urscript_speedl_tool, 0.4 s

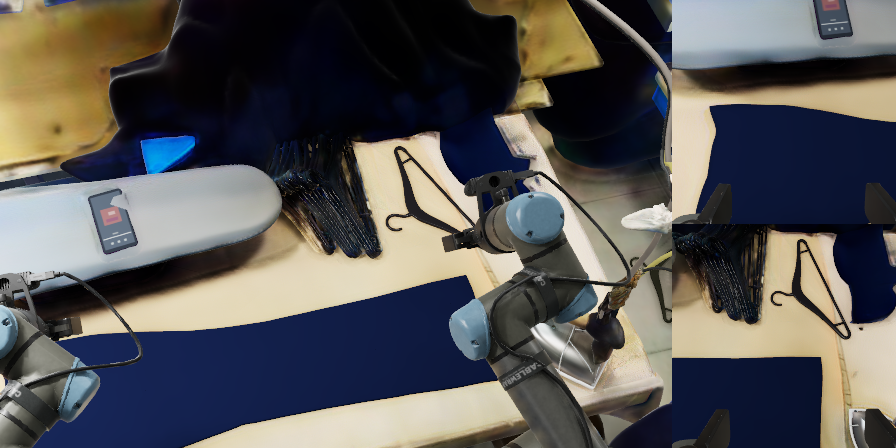R 252 1258 813, -11 87 47, 97 -1 26, 88. L -491 1263 622, -10 89 45, 97 -1 23, 87. Camera 1683, 0 83 56, 100 0 0

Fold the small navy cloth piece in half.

speedl(in_tool([0.039, 0.039, 0.068, 0.00, 0.00, -0.02]), a=5) # right
rq_move(0) # right
speedl(in_tool([0.000, 0.000, 0.000, 0.00, 0.00, 0.00]), a=5) # left
rq_move(1) # left
